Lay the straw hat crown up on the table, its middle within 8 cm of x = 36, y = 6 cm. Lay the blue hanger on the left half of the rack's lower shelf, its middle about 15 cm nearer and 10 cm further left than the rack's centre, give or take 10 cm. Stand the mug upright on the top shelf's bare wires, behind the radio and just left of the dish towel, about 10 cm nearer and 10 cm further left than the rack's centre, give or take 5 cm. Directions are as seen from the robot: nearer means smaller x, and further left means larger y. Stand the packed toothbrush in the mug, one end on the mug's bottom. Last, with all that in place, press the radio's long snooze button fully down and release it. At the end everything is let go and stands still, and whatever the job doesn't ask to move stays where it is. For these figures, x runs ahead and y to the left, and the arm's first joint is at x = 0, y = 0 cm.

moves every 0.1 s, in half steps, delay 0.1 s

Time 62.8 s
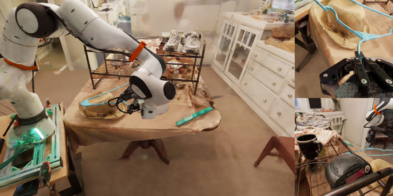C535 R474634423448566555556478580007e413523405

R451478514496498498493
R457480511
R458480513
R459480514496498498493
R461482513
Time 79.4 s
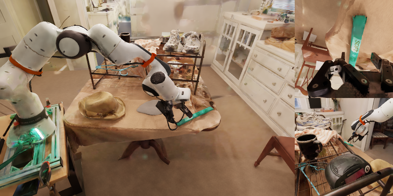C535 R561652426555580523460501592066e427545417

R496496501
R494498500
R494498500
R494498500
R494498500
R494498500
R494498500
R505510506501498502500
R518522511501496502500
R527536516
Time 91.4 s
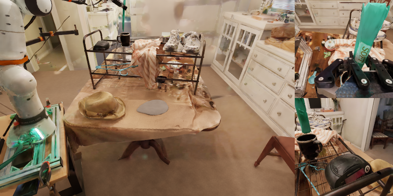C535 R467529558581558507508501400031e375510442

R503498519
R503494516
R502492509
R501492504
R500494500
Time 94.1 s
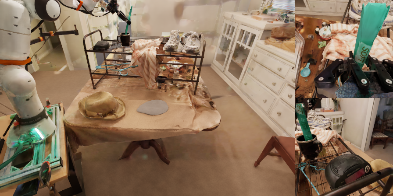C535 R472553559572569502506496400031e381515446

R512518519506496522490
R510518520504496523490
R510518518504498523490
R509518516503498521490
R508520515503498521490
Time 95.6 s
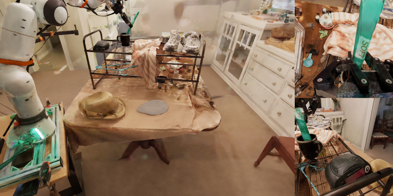C535 R474559561558581504508498400042e386519450

R504496505501500502508
R503490500
R500488497
R499492496
R499496496
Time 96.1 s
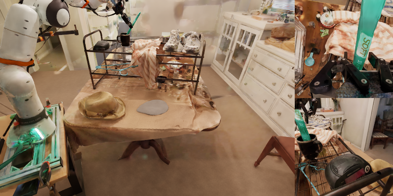C535 R475559562557582504508500400055e387521451

R499500496
R499500496
R499500496
R499500496
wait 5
R486482496
R473464494
R441442488502500506460
R412426484503502513460
R397438476506502522460
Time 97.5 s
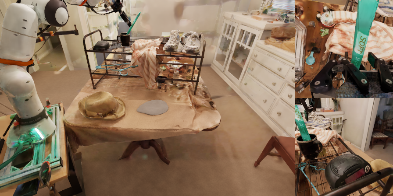C535 R469554561555583505508500400043e385519449

R394456470508504527460
R411476472508504527466
R417500466505504530475
R420514464504506531484
R428518467504506529493
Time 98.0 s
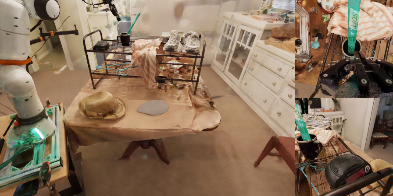C535 R452548557540591508507505400003e380513444

R427526466502508530500
R423532464499508533500
R430532466499508530500
R430538469498510531500
R428542467499510533500
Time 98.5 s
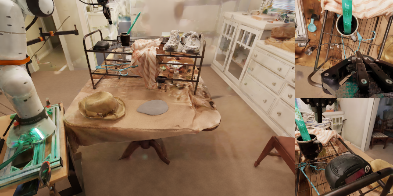C535 R437553552521598507504506400000e378510439

R437540470498512531500
R435544469497512530500
R434548470495512531500
R439544473497510530500
R446542475496510525500
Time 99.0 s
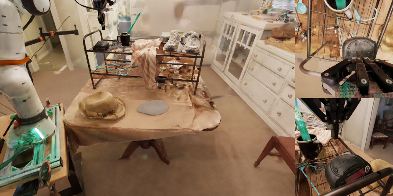C535 R423563547498600504499504400000e377508436

R457536479497510521500
R464530481497510518500
R471524483499508514500
R480518486498508510500
R486514491498508507500
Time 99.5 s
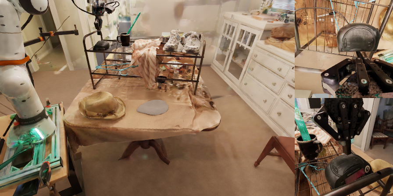C535 R416569544486599502497501400000e377507434

R491514492500506506500
R493514495501506504500
R493514495501506504500
R496514498503506503500
R498510501503506503500
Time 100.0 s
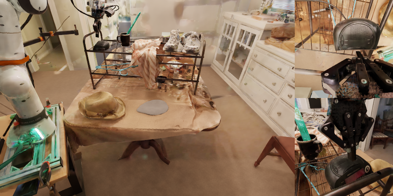C535 R413572542482598500496499400000e377507434

R503504503503506500500
R507500505504506499500
R508498506504506499500
R507498508504506499500
R507498508504506499500
R507498508506506498500
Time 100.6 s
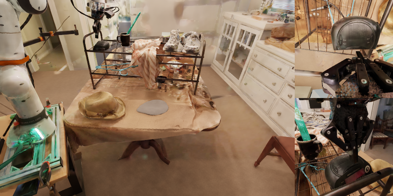C535 R412573542481598500495499400000e376506433

R505498506
hold
hold
hold
hold
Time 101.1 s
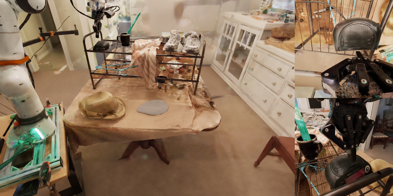C535 R413573543482598502493501400000e376506432

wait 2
R502510499498494501500
R503520497498490501500
R503528497500488500500
R504530499500486500500
R504528499500488500500
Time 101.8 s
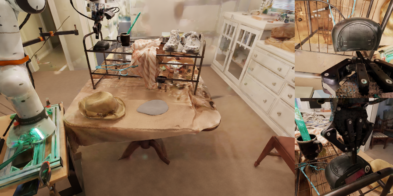C535 R412575542481598501495500400000e376506432

R506524500500490500500
R506522500500492500500
R507518502500492500500
R505518503500492500500
R505516503502494499500
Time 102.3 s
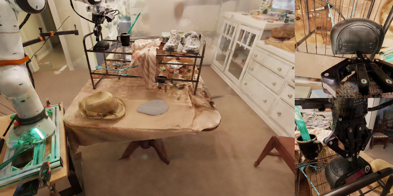C535 R412579541481598501497500400000e376506432

R505514503500494500500
R505512503500494500500
R504512502500494500500
R504512502500494500500
R504512502500494500500
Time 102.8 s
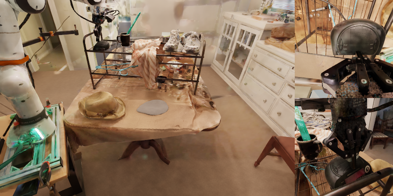C535 R413579542481598501498501400000e376506432

R503512500
R503512500
R503512500
R503512500
R503512500
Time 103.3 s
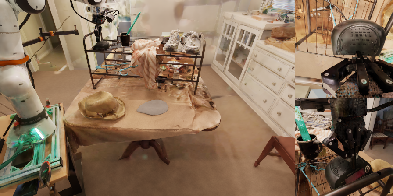C535 R413579542481598502500502400000e376506432

R501512502
R501512502
R501512502
R502494499
R502474496
R498444486497500500540
R497412476497500500540
R495392464497500500540
R491382457497500500540
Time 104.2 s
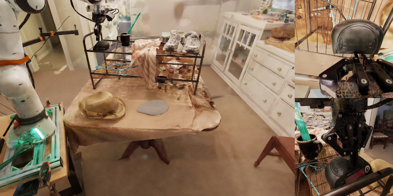C535 R413574541482598501500501400019e375505431

R490394458498500501540
R485410462498500501532
R486434472498500504523
R487454479498500504514
R490466485498500504506
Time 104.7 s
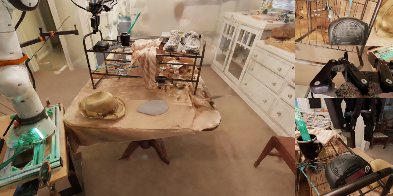C535 R413563536483599501500501400057e372504429

R491470487
R491472489
R489472488
R492474491
R496480493
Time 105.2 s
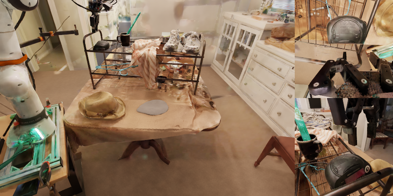C535 R412561535482598501500501400060e372504428

R499488496
R500496497
hold
hold
hold
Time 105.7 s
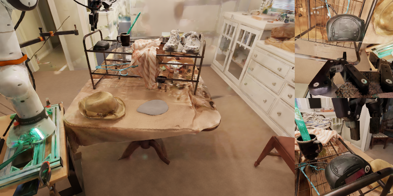C535 R412559535481598501500501400060e372504428

hold
hold
hold
hold
hold
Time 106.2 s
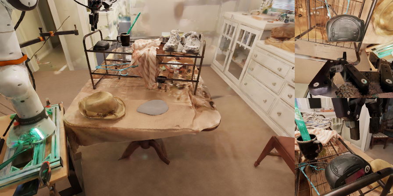C535 R412559534481598501500501400060e372504428

hold
hold
hold
hold
hold
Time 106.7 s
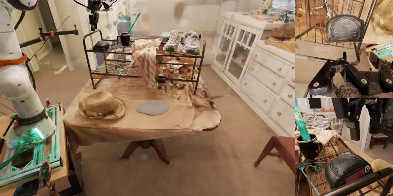C535 R412559534481598500500500400060e372504428

done
